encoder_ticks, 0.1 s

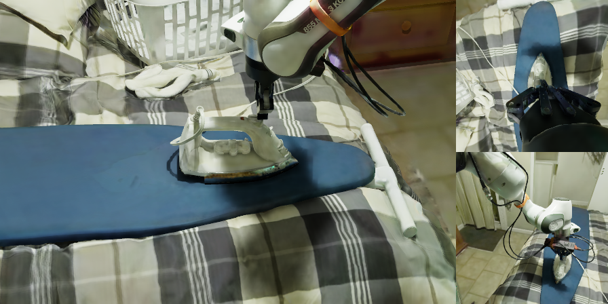R joints -6 25 -10 -115 -8 146 -34, 603 -197 184, 7 -16 -98, -43 89 -18, 0. Camera 251 853 966, 29 -72 -62, -92 -38 1
1977,2331,1929,744,1958,3706,1663,0

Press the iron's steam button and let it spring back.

1977,2330,1930,744,1966,3706,1659,0
